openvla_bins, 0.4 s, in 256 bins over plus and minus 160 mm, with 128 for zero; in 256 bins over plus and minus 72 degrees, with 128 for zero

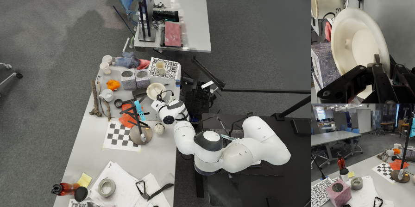R 20 -41 1333, -18 -42 89, 12 89 44, 13. Camera 1244, 0 -46 -89

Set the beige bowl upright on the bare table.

128 128 128 128 128 128 38
